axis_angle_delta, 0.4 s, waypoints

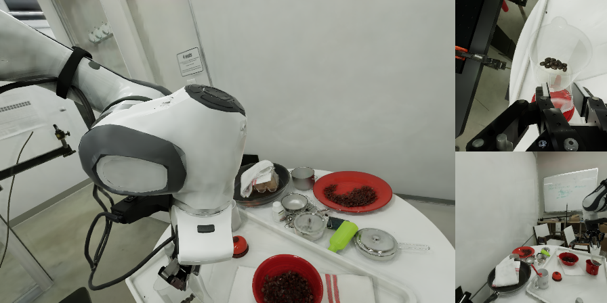R 374 -135 234, -21 35 -91, 96 27 -12, 27. Camera 297 -453 578, 55 74 -38, 72 -65 -24

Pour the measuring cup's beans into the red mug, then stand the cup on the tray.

position: -0.6 -5.1 1.3; rotation: -0.86 -0.22 -0.46 17.3; gripper: 0.0
